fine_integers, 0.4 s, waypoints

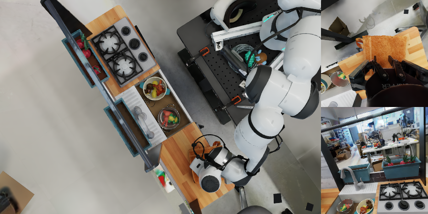R 554 358 53, -16 5 -99, 42 91 -2, 49. Camera 627 10 1473, -2 -1 -100, -84 55 1
55353,35757,5302,-6389,-29015,-191,4864

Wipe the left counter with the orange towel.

56044,36011,1097,-6386,-29123,-412,4860
